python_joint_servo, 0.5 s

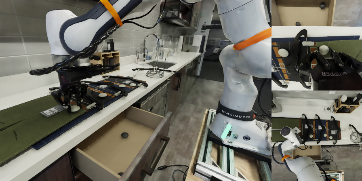R joints 36 30 0 -99 -1 130 33, 546 389 245, 0 0 -100, -4 100 0, 43. Camera 80 649 523, 50 -78 -37, -83 -55 3
arm.servo_j([0.624, 0.529, -0.006, -1.719, -0.017, 2.263, 0.571])
arm.gripper.move(0.043)

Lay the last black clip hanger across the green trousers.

arm.servo_j([0.610, 0.556, 0.006, -1.694, -0.028, 2.265, 0.572])
arm.gripper.move(0.057)
